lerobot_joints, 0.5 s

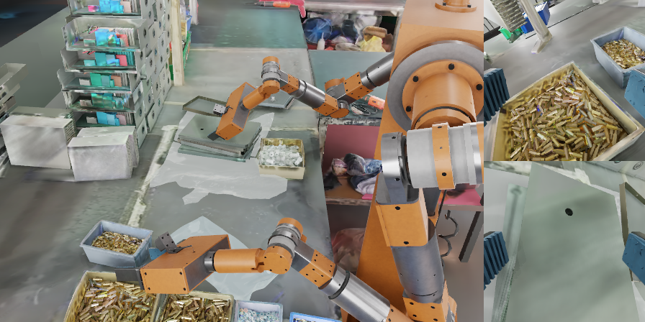R joints 136 -83 -129 -94 -7 99 18, 578 -238 102, 69 -28 -67, 5 -90 43, 87. L joints -70 -98 99 -140 13 52 20, 464 394 144, 93 1 -36, -11 -94 -32, 88. Camera 75 867 760, 30 -78 -55, -94 -35 0
{"right_j1.pos": 136.3, "right_j2.pos": -82.6, "right_j3.pos": -128.8, "right_j4.pos": -93.7, "right_j5.pos": -6.7, "right_j6.pos": 99.4, "right_j7.pos": 17.9, "right_grip.pos": 99, "left_j1.pos": -70.3, "left_j2.pos": -97.9, "left_j3.pos": 99.1, "left_j4.pos": -140.2, "left_j5.pos": 12.9, "left_j6.pos": 52.3, "left_j7.pos": 19.8, "left_grip.pos": 100}

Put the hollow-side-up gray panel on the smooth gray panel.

{"right_j1.pos": 138.3, "right_j2.pos": -83.3, "right_j3.pos": -128.1, "right_j4.pos": -95.0, "right_j5.pos": -6.4, "right_j6.pos": 102.1, "right_j7.pos": 16.6, "right_grip.pos": 100, "left_j1.pos": -70.3, "left_j2.pos": -98.0, "left_j3.pos": 99.2, "left_j4.pos": -139.9, "left_j5.pos": 13.0, "left_j6.pos": 52.1, "left_j7.pos": 19.8, "left_grip.pos": 100}
